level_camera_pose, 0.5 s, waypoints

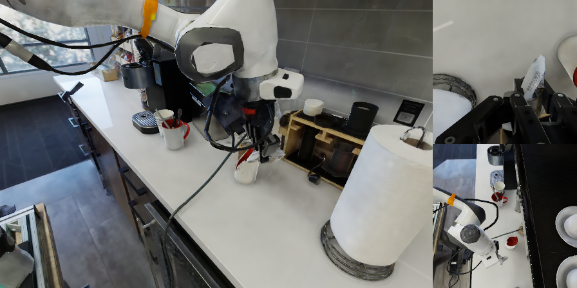R 114 315 444, 19 98 8, -33 -1 95, 24. Camera 530, 0 54 84, 100 0 0
R528579361519598508467499595024

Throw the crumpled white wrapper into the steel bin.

R522571379518597518485485598000
